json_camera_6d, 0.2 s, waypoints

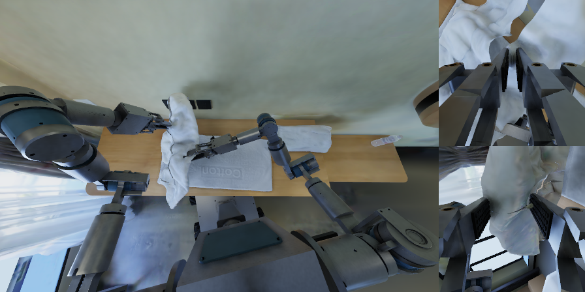R -136 49 574, -90 31 29, 40 35 85, 45. L -224 -88 541, 22 -7 97, 74 -64 -22, 9. Camera 874, 0 -29 -96
{"right": {"position": [-0.136, 0.049, 0.574], "rotation": [-0.165, -0.882, 0.441, 0.395, 0.350, 0.849], "gripper": 0.045}, "left": {"position": [-0.224, -0.088, 0.541], "rotation": [-0.639, -0.764, 0.087, 0.737, -0.641, -0.215], "gripper": 0.009}}

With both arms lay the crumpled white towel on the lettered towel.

{"right": {"position": [-0.123, 0.050, 0.580], "rotation": [-0.173, -0.881, 0.440, 0.396, 0.347, 0.850], "gripper": 0.000}, "left": {"position": [-0.213, -0.087, 0.548], "rotation": [-0.644, -0.761, 0.085, 0.734, -0.645, -0.214], "gripper": 0.000}}
